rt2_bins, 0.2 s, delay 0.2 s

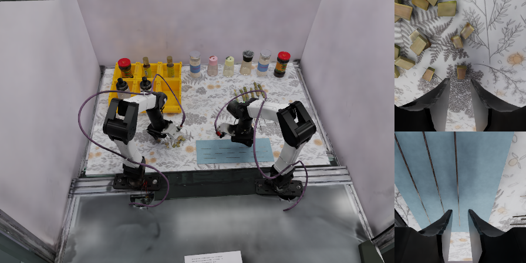R 203 -179 39, 0 2 -100, 100 6 0, 21. L 222 232 38, -13 -22 -97, -87 49 0, 27. Camera -593 17 1155, 61 3 -79, 4 -100 0

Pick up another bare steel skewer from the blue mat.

0 126 127 123 127 129 130 194 128 128 128 128 128 128 177
